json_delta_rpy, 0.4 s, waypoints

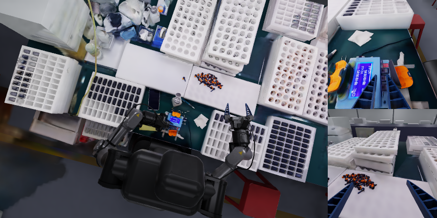R 435 -322 225, 93 25 -26, 26 -96 1, 101. L 212 9 51, -1 -87 -50, -100 1 -1, 17. Camera 245 76 1287, 5 1 -100, 27 -96 1

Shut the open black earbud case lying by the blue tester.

{"left": {"position": {"x": -32.2, "y": -12.9, "z": -6.0}, "rotation": {"roll": -0.1, "pitch": 0.4, "yaw": 0.1}, "grip": 0.18}}
